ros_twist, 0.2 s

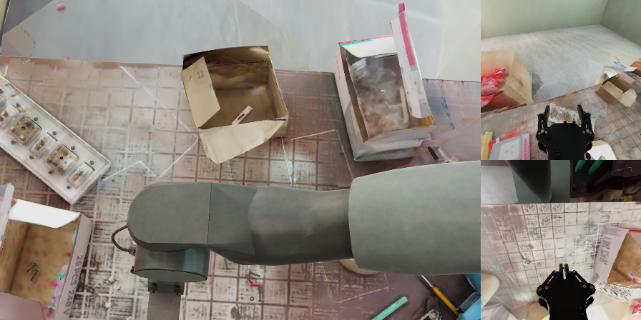R 285 78 56, 1 10 -99, 3 99 10, 4. L 471 333 212, 80 -23 -56, -26 -96 2, 70. Camera 149 -22 949, 31 3 -95, 9 -100 0

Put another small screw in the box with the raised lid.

right_twist: {linear: {x: -0.009, y: 0.097, z: 0.029}, angular: {x: 0.13, y: -0.01, z: -0.04}}
right_gripper: {position: 0.000}
left_twist: {linear: {x: 0.000, y: 0.000, z: 0.000}, angular: {x: 0.00, y: 0.00, z: 0.00}}
left_gripper: {position: 0.070}
